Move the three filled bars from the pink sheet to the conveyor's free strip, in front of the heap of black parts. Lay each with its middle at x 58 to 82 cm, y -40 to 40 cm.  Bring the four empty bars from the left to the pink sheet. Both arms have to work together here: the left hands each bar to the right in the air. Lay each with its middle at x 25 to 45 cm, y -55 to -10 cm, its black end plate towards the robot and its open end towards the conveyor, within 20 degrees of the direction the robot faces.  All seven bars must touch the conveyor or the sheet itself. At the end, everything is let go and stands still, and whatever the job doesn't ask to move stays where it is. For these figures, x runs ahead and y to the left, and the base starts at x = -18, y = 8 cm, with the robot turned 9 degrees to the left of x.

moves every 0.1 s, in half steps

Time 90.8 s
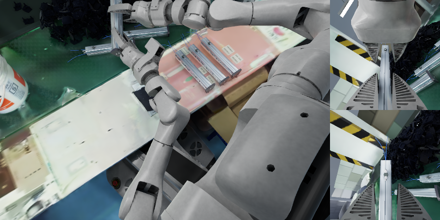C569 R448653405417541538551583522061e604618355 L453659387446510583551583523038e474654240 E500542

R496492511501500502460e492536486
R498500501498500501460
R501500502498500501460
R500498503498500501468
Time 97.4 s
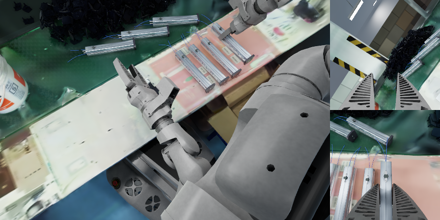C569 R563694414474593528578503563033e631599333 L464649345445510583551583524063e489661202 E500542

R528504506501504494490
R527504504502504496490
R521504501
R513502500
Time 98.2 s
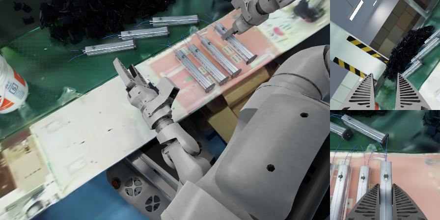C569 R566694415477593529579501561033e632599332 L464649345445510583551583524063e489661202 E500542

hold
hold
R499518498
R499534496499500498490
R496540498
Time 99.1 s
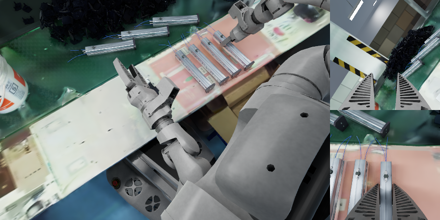C569 R567705413478594528579500561034e631601332 L464649345445510583551583524063e489661202 E500542

R495500507501500502522
R495498507501500502521
R495498504500500500505
R497498505
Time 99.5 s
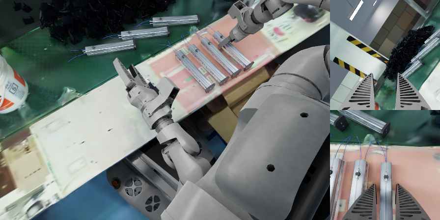C569 R566705414478593528579500562053e631601333 L464649345445510583551583524063e489661202 E500542

R498498504
hold
R498474501
R497450500
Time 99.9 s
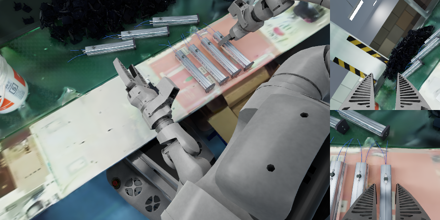C569 R566701415477593528579501561053e631600333 L464649345445510583551583524063e489661202 E500542

R502432496
R507426492
R508426494
R507430492
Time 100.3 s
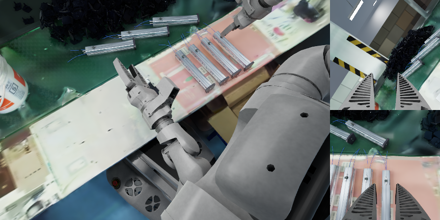C569 R565685415477593529579501561053e631598334 L464649345445510583551583524063e489661202 E500542

R505460493e504476502
R506492495e504482499
R506506495
R499500498
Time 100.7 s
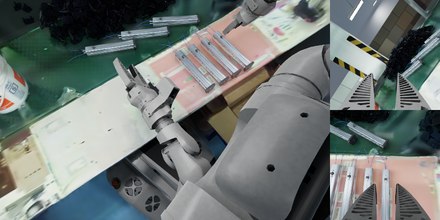C569 R567683414478594528579501561053e632595334 L464649345445510583551583524063e489661202 E500542

hold
hold
hold
hold
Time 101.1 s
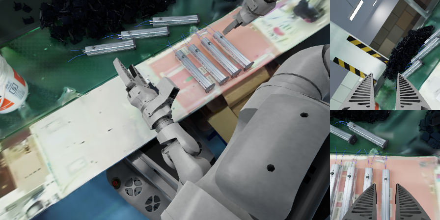C569 R566683414478594528579500561053e632595334 L464649345445510583551583524063e489661202 E500542

hold
hold
hold
hold
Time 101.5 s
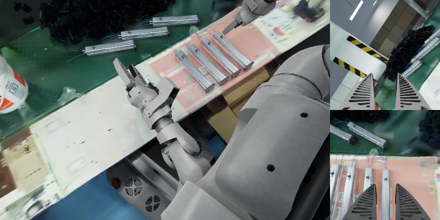C569 R566683414478594528579500561053e632595334 L464649345445510583551583524063e489661202 E500542

hold
hold
hold
hold
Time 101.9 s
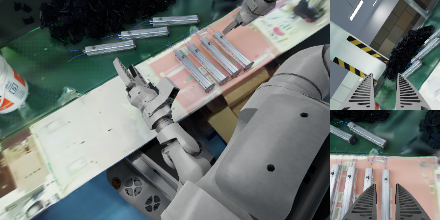C569 R566683414478593528579500561053e632595334 L464649345445510583551583524063e489661202 E500542

done
